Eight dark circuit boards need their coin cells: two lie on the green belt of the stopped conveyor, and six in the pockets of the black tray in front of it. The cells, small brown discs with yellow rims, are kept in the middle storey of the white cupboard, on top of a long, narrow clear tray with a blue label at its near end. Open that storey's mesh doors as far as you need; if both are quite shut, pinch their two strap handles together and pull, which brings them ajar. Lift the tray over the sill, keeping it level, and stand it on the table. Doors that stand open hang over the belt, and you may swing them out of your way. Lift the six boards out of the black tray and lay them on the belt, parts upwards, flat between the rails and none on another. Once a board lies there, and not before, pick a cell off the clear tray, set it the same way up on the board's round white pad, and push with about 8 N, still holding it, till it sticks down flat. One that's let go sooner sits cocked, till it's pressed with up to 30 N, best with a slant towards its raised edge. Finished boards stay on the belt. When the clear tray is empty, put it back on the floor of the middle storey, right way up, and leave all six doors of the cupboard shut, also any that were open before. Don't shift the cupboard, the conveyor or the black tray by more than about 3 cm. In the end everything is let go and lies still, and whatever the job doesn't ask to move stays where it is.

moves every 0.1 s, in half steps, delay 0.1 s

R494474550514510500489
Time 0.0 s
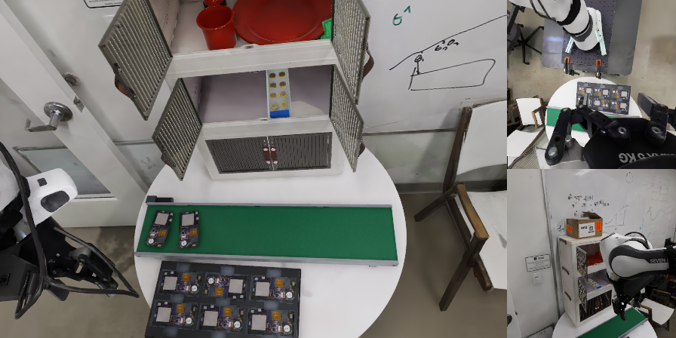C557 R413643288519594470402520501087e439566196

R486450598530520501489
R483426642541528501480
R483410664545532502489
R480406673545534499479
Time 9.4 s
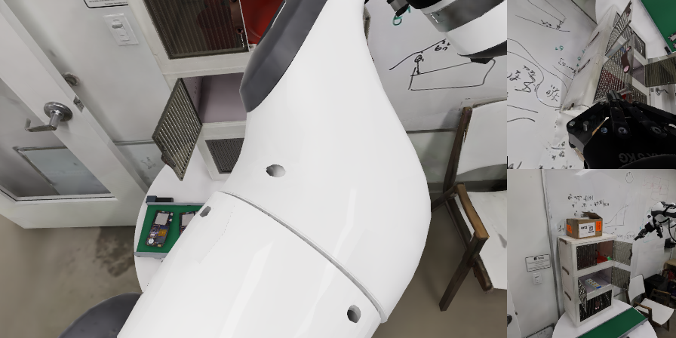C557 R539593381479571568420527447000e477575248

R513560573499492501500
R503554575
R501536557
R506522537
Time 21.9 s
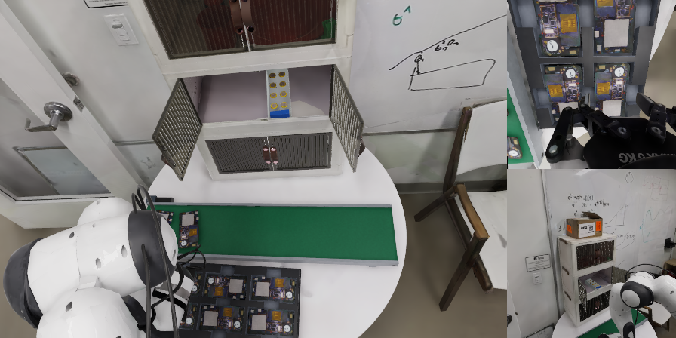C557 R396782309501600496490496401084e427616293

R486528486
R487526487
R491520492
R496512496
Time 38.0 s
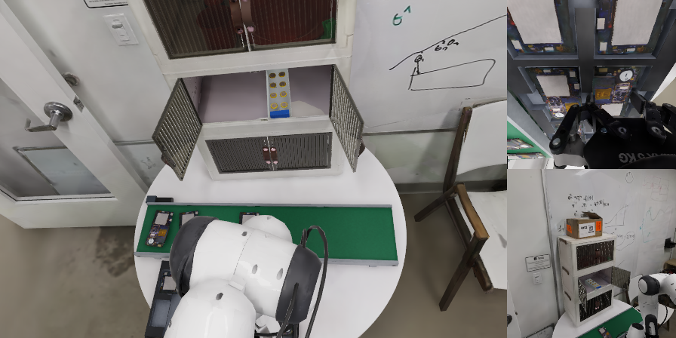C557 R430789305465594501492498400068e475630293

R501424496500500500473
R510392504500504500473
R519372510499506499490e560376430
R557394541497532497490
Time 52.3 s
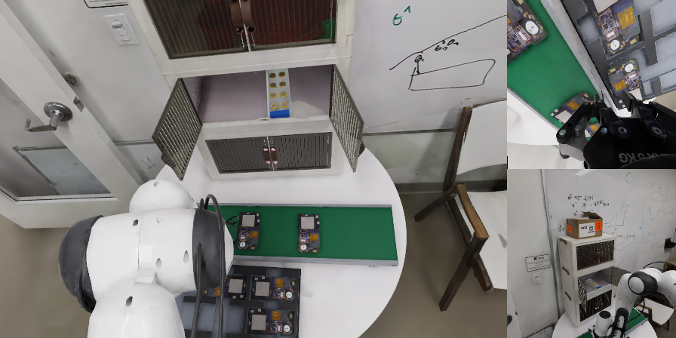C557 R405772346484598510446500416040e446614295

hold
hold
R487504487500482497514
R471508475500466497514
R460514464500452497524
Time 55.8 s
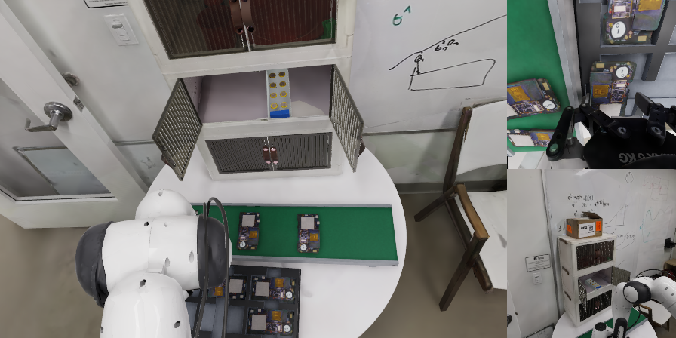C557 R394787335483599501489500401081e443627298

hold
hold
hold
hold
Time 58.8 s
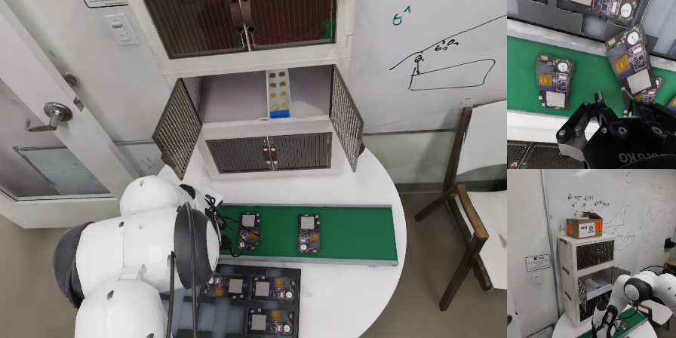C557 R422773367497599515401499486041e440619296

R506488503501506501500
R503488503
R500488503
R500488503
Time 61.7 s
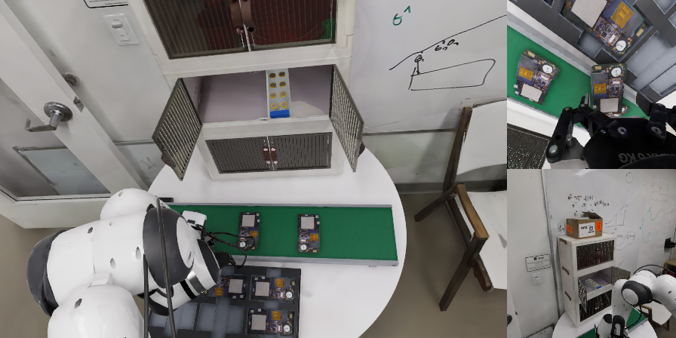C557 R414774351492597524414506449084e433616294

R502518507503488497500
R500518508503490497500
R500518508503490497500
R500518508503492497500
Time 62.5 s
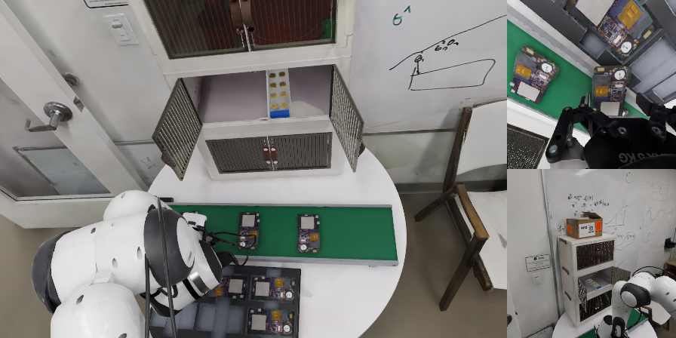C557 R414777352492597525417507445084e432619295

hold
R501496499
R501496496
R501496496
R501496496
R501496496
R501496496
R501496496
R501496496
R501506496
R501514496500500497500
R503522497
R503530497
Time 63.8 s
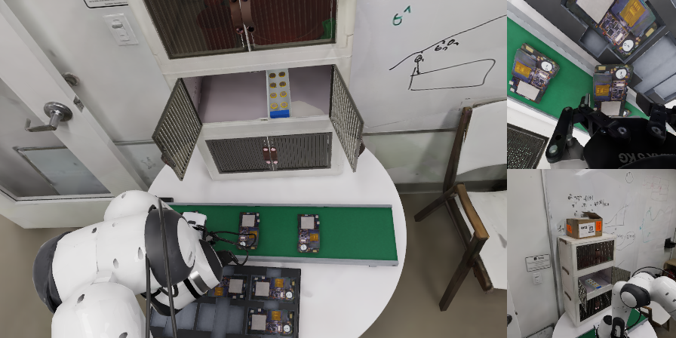C557 R414777352492597525417508445084e432620295

R500536500
R499538504503500497500
R496532510
R495524511
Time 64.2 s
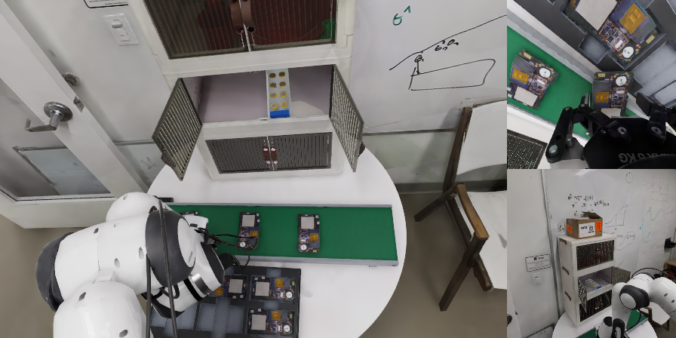C557 R415780351493597524417508444084e432622296

R493518513506502500500
R495514514506502500500
R495512514506504500500
R495510514506504500500
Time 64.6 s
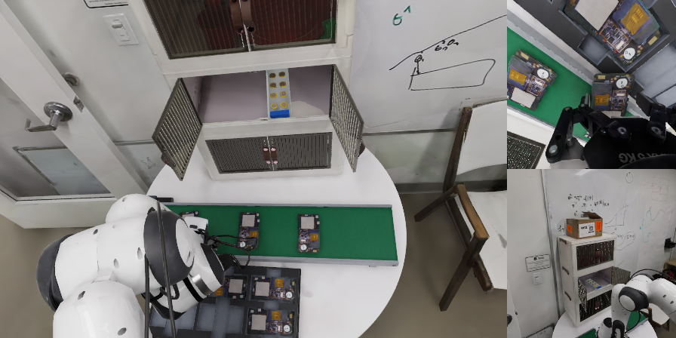C557 R415781351494597524418509444084e430623296

R495510511
R494510506
R497506503
hold
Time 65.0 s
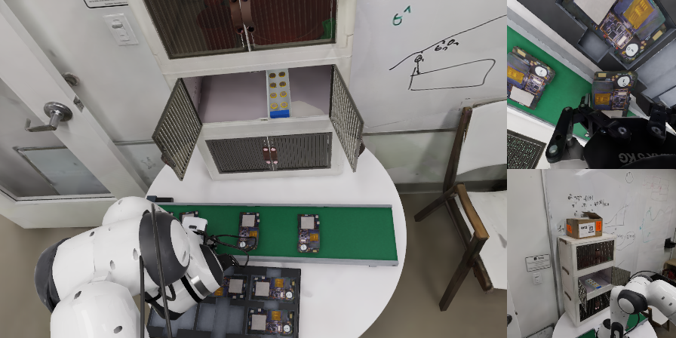C557 R414783352494596526417510445084e428625296

hold
R503496500
R501496499
hold
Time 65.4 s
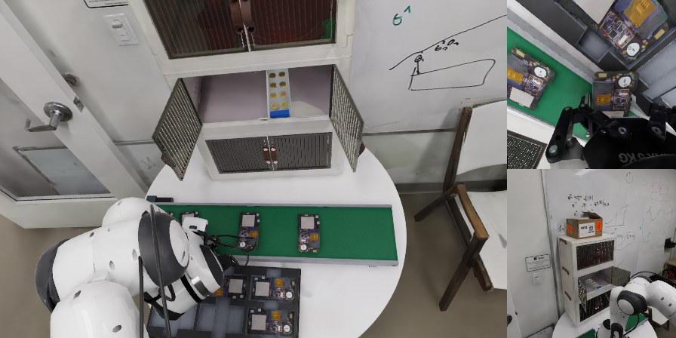C557 R415783352494596527417510445084e428626296

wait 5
R500498497499500501460
R500498497499500501460
R500498497499500501460
R500498497499500501470
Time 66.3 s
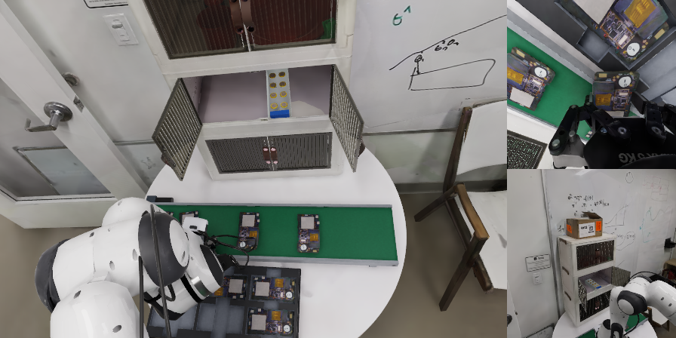C557 R415783352494596527417510446070e428626296

R500498497499500501472
R500498497499498501472
R500474497499500499472
R501452499
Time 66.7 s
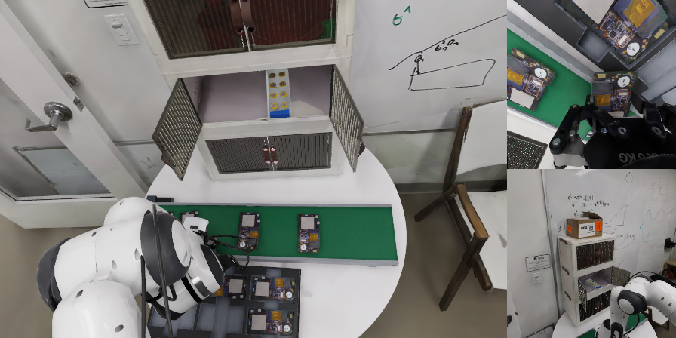C557 R415783353494596527416509446068e429625296

R513444518496520501490
R527442535492544503490
R545458554486568506490
R553476566485582507490
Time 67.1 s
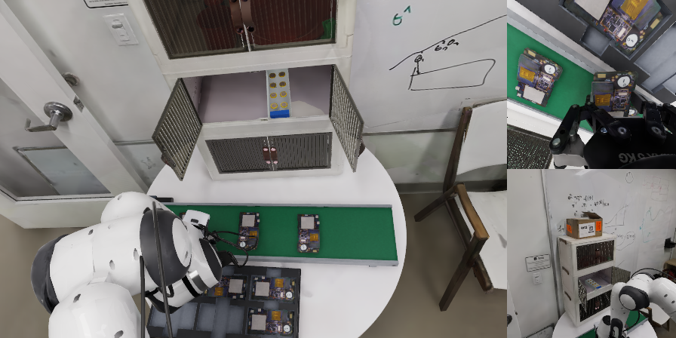C557 R417777356496596526410508457068e431621295

R551496574483586509490
R547512578485586510490
R528528558487562507490
R511544538493538504490
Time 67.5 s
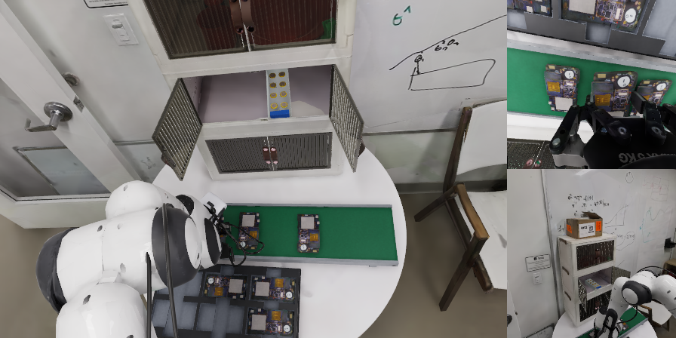C557 R426773366501598519400502496068e435618295

R497546520497520503490
R493544510499510501490
R492534509499506501490
R493522513
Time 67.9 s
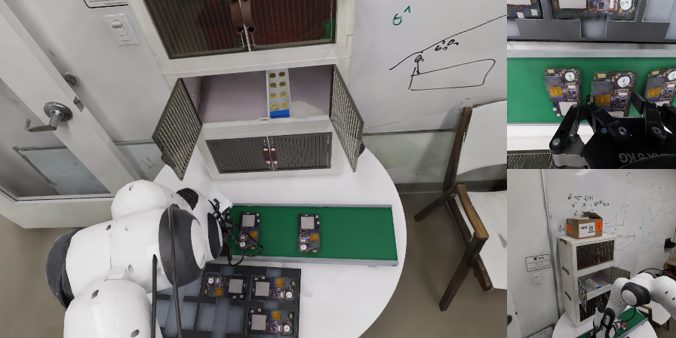C557 R427777368502599517400501507068e436621296

R493516513
R495514511
R496516510
R497514506
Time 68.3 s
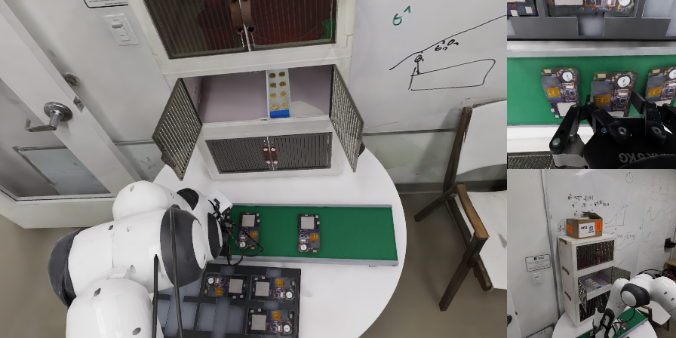C557 R427778369501598517400500508068e435623297

R499510501
hold
hold
R499496499
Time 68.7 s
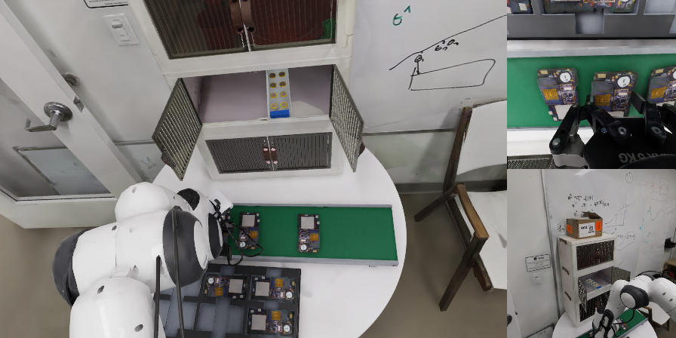C557 R426780369501599517400500509068e435625297

R499494499
R500494497
R503496497
R503496497
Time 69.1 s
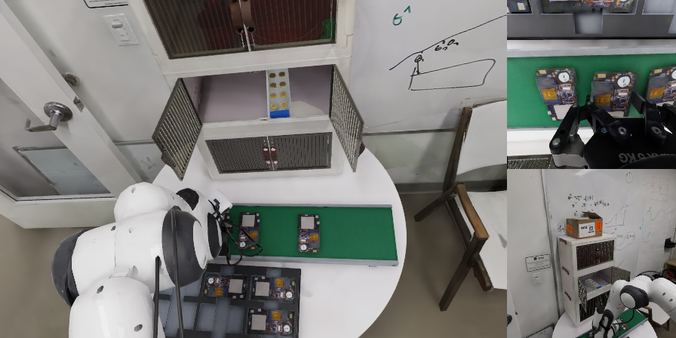C557 R426780370501599517400500509068e435625297

R504496499
R504496499
R504496499
R504504499
R503510497
R501518499499502499490
R500526500
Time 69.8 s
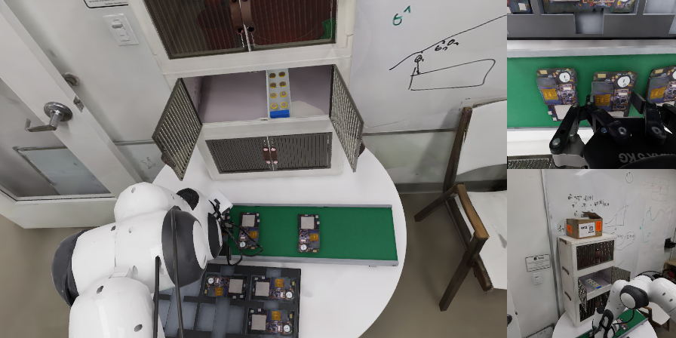C557 R426780369502599517400500509068e435625297

R500524500
R499522504
R499518507503502500514
R499516507503502500506
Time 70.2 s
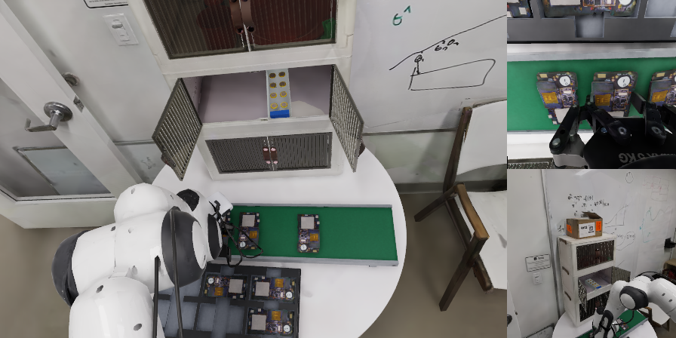C557 R426781368502599516400500509068e435626297

R499514507503502500506
R499514507
R499514507
R499510507
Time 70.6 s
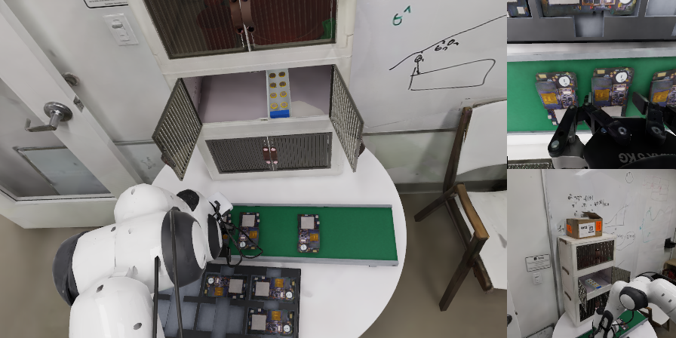C557 R426782369502599516400501510074e434626297

R500506506
R499502504
hold
hold
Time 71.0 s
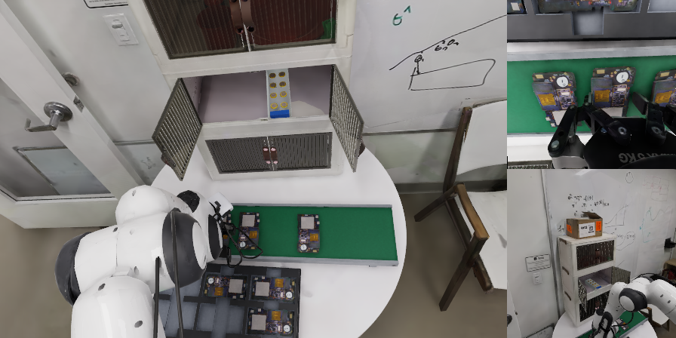C557 R426783369502599516401501510074e434628298

hold
hold
R501462493499504501500
R503426489499510501500
R506420462496538504500
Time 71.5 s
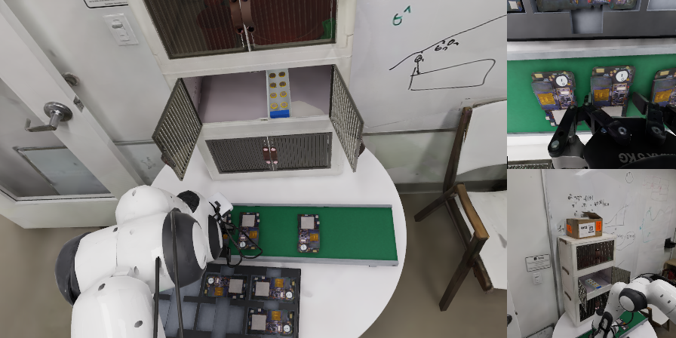C557 R426782370502598517401500511074e434627297

R510424429492562506500
R511444399490580507510
R511464382487588507510
R514476380489592509500
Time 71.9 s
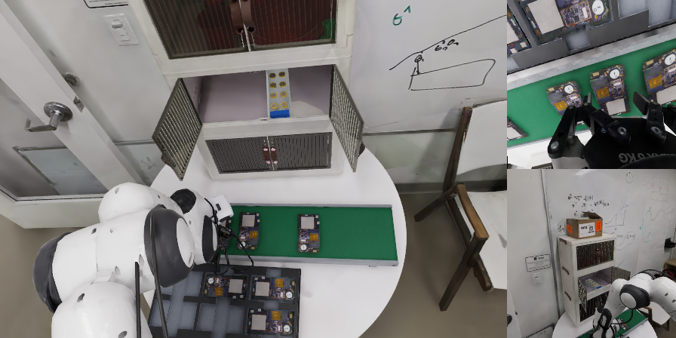C557 R427776365504599515409497541080e431620295

R516482382489592509495
R518482387489594509500
R518482389489594509500
R515480392490594510500
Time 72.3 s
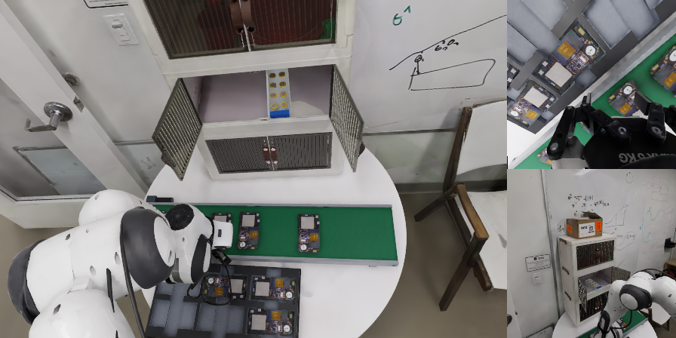C557 R429777350505600508439497579079e426616292

R511478394490594510500
R507486392492594511500
R503492394492594511500
R499514415493570510500
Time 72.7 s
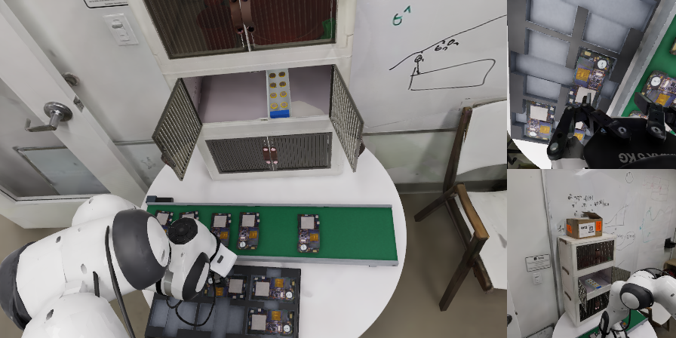C557 R433778337505600503483498599079e425614291

R498534439494548509500
R497538466497526509500
R495542482499514507500
R493530493500506506500
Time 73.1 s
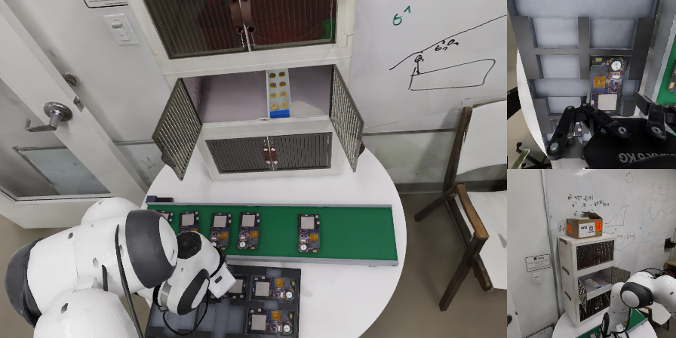C557 R434782328503600500508500600079e427616293

R489518500500504506500
R486506503
R484500502
R486498500
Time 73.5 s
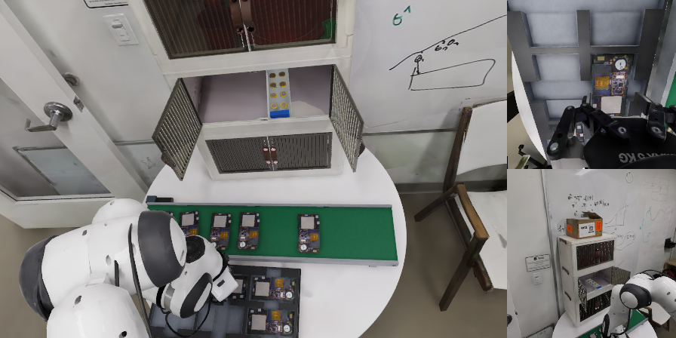C557 R434785328503600500510500600079e429619294

R487498499
R490498499
R494498500
hold
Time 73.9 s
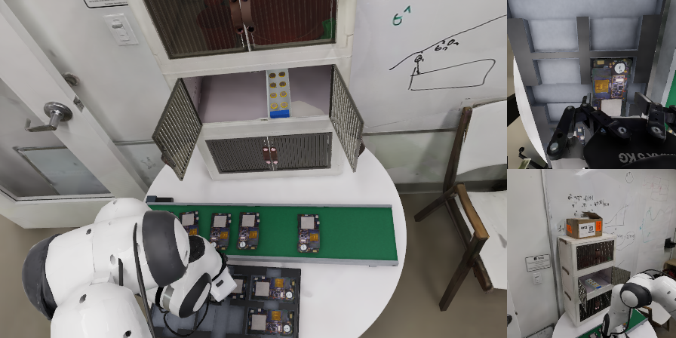C557 R433785328501600500511500599079e430619294

hold
hold
hold
hold
hold
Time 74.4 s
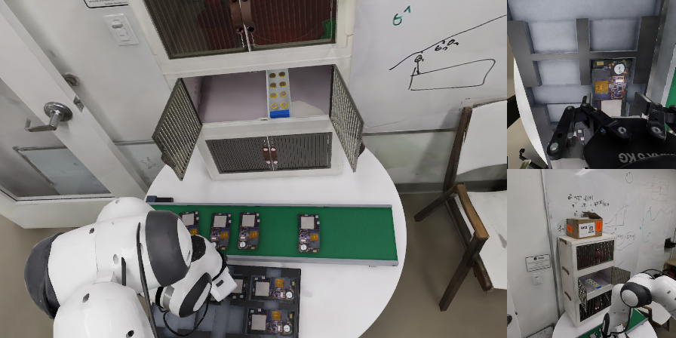C557 R432785328500600500511500599079e431619295

hold
hold
hold
hold
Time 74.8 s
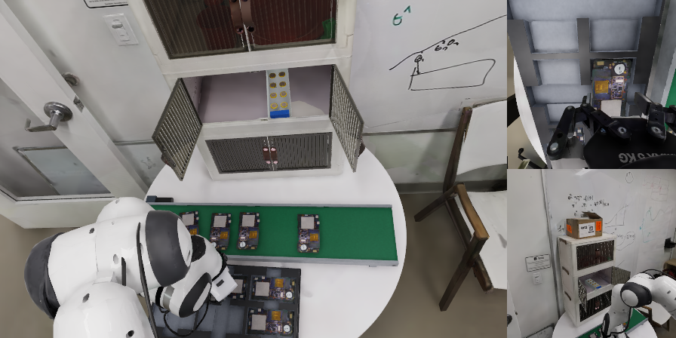C557 R432785328500600500510500599079e431619295

R501506499
R501516499
R501526499
R501534499
R501534499
R501528501
R500522503
R500518503
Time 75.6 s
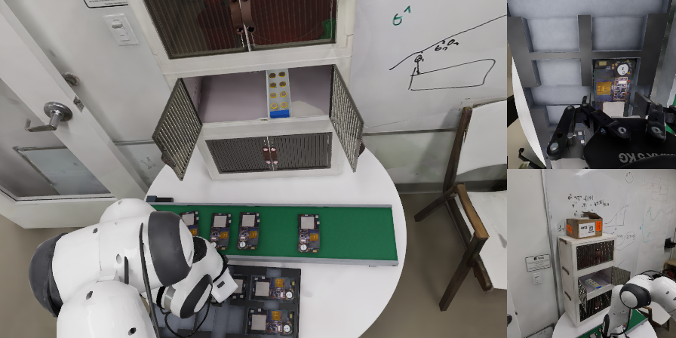C557 R432788327501600499510501599079e431621295

R500516503
R500514503
R501514501
R501510501
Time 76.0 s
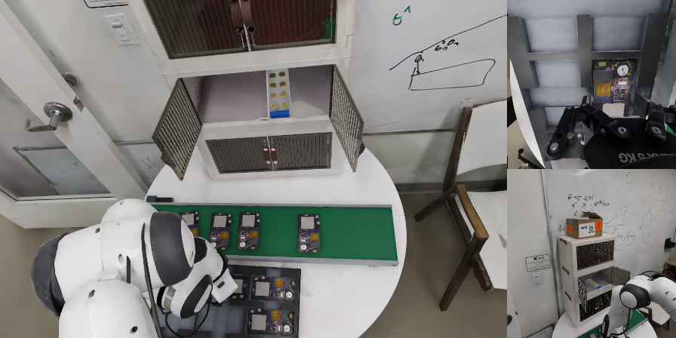C557 R432789327501600499510501599079e431622296

R501506501
hold
hold
hold
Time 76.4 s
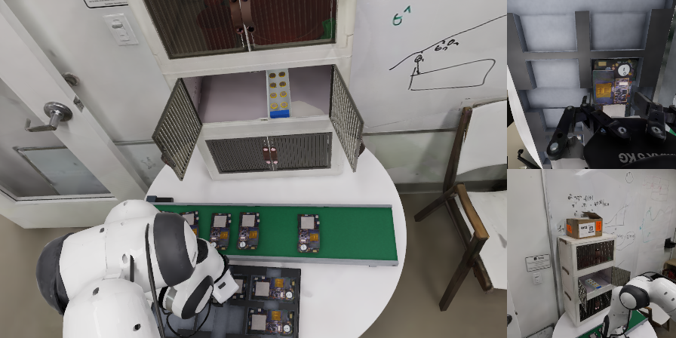C557 R433790328501600500511500599079e431624296

hold
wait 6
R501498499500498500461
R501498499500498500461
R501498499500498500464
